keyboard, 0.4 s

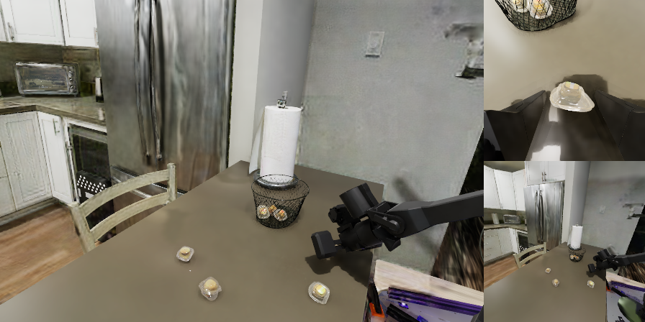R 270 476 657, -26 73 63, 93 2 36, 63. Camera 496, 2 35 94, 100 -6 0

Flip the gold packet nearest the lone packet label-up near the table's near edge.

> x15
